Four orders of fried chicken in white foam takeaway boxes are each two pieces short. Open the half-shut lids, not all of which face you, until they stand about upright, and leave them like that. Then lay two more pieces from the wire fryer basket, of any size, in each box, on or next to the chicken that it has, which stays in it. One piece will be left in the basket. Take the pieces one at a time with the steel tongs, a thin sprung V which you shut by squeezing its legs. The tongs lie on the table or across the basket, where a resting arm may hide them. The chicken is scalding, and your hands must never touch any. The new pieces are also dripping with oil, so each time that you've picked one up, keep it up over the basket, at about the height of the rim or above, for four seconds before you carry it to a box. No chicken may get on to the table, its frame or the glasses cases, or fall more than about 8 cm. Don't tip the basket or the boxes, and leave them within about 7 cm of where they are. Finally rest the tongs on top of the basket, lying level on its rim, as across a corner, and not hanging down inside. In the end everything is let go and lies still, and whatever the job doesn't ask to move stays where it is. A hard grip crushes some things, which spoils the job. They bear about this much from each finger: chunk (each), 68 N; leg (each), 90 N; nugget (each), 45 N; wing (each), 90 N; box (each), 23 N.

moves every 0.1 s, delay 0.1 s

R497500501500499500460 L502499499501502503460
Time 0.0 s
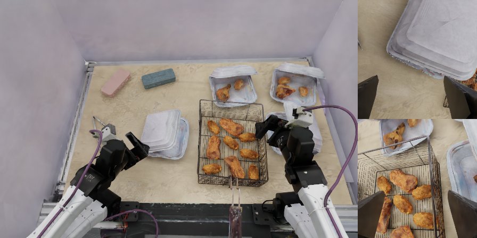C560 R571702358495537593592538490088 L452714340515563576582449527088

R495499501500498500460 L503498498502503506460
R490498502501496500460 L506497496504506512460
R486496503501495500460 L505495496506508517460
R481493504502493500460 L504493497509508520460
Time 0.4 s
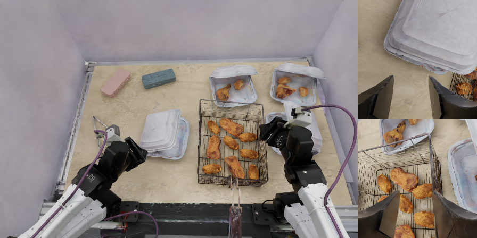C560 R570702358493538592592538491038 L455716338517564575586453521039

R478491506503493500470 L502490499512508522468
R475486509505492500491 L502489501514508522490
R472481511507491501500 L503489503515508523500
R469476513508490501500 L503490505515507523500
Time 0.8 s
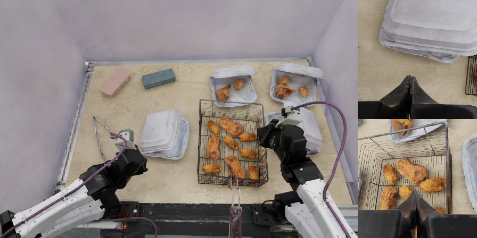C560 R562706357483542589593537500000 L459718334516563576596473502000

R467472515509490502500 L504491505515508523500
R464468516510489502500 L506491505516508522500
R463464517511489503500 L508490506517509520500
R462464517512488503500 L510490506517509519500
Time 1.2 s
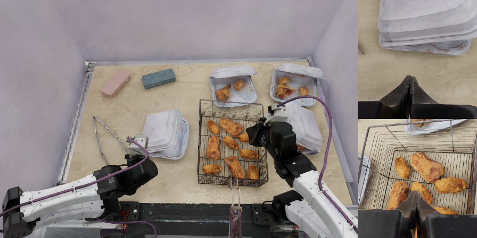C560 R552707359472544585592537511000 L462721332512560579599497487000

R462463517512488504500 L511491506517509519500
R460463517512487504500 L511493505516510520500
R459464517512486504500 L512495504516510520500
R457464515512485504500 L513495504516511520500
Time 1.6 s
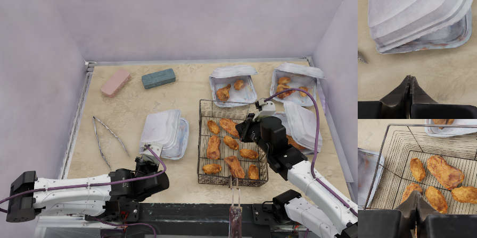C560 R542705362463542583590537522000 L466723331511554583595520474000

R456464515511484504500 L513495504516511519500
R456463514511484504500 L514495505516511519500
R455463514511484504500 L514496505516511519500
R455465513511484504500 L514498506516512520500
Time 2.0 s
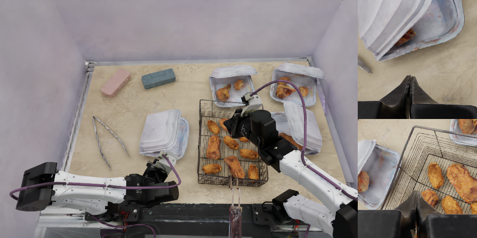C560 R530702365451540577586537535000 L470725331512549587584542465000

R455466512511484504500 L514498507516512520500
R456467512511485504500 L514498511515512519500
R457468512510485505500 L515497513515511518500
R459469511510486505500 L514496517513510515500
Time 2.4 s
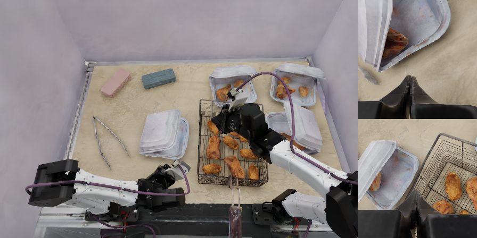C560 R519700367441539571580537547000 L474729331515544589568561459000

R460470511510486505500 L513494519512508512500
R463471509510487505500 L511493526510504507500
R464472509510488505500 L511493530508502503500
R466473508509489505500 L510494529506501500500
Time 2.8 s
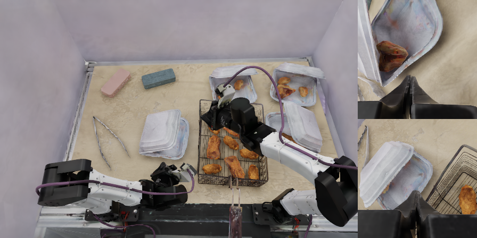C560 R510700369433537565575537556000 L476730337516539591557571459000

R468475508509490505500 L512495525504502498500
R471476508509491505500 L509491517503502497514
R473477507509492504500 L505488513502502497510
R476476507508493504500 L499485510502502498529
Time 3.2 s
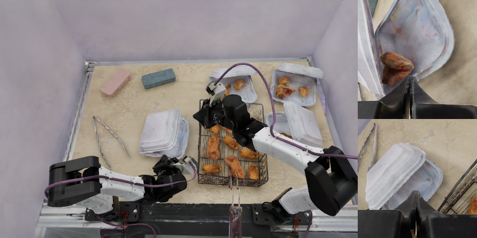C560 R504700371429537560570537561000 L478731343516538591557572460011

R478475507508493505500 L494484509502501498519
R483475506508495505500 L496486507502501497515
R485477505508496505500 L496487506501500498521
R487477505507496504500 L496489506501500499520
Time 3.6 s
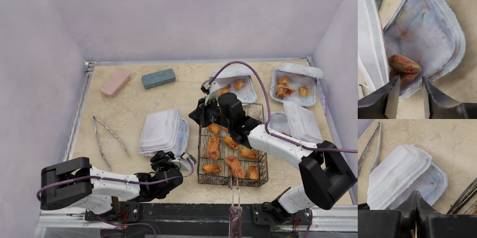C560 R501700371427536558568536563000 L476728345518537591557572460034

R486477505507496504500 L494489506501500499515
R488477505507496504500 L493488506501500499522
R489478505507497504500 L492490505501500500521
R490478504507497504500 L492492504501500501515
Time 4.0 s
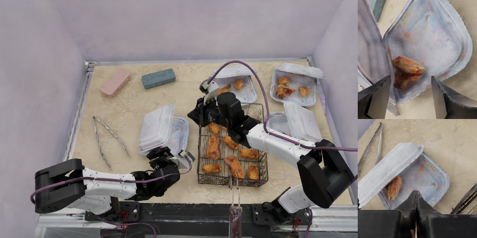C560 R500700371426535557567536565000 L475725346518536591559571460069

R490477504507498504500 L493494504501500501519
R491477504507498504500 L494495503500500502518
R491478504507498504500 L495496503500500501514
R492479504506498504500 L497496502
